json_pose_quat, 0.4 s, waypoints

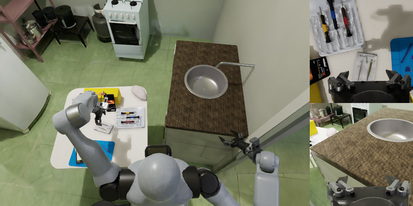R 294 -435 242, 74 34 -58, 41 -91 -1, 90. L 468 378 157, 1 -1 -100, -98 18 -1, 89. Camera -110 8 1317, 52 -1 -85, -4 -100 -2
{"right": {"position": [0.294, -0.435, 0.242], "rotation": [0.102, -0.870, -0.182, -0.448], "gripper": 0.090}, "left": {"position": [0.468, 0.378, 0.157], "rotation": [0.001, 0.642, -0.767, 0.005], "gripper": 0.089}}

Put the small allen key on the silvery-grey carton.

{"left": {"position": [0.466, 0.378, 0.156], "rotation": [0.003, 0.643, -0.766, 0.003], "gripper": 0.090}}
